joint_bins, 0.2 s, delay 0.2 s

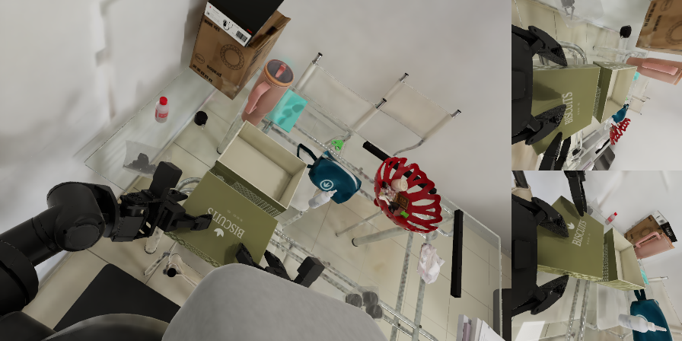R joints 16 -28 10 -128 -51 50 -6, 371 -77 74, 57 55 -61, 38 -84 -40, 92. L joints 21 28 -7 -130 58 45 18, 382 106 82, 67 -43 -60, -22 -89 40, 92. Camera 100 100 853, 53 -8 -84, 45 -82 36

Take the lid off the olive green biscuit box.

129 131 126 134 136 127 137 255 127 129 127 135 125 124 123 254
